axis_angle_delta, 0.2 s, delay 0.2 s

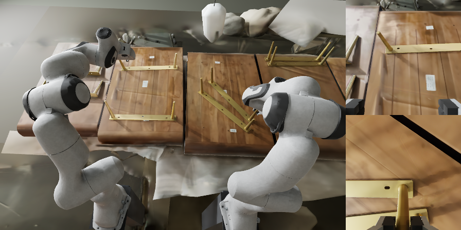R 501 -452 127, 7 5 -100, -81 -58 -9, 14. L 727 367 272, 38 1 -92, 4 -100 0, 73. Camera -182 4 1112, 54 3 -84, 5 -100 0

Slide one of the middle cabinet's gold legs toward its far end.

right position: 0.5 0.1 0.6; rotation: -0.70 0.48 0.53 1.5; gripper: 0.0
left gripper: 7.4
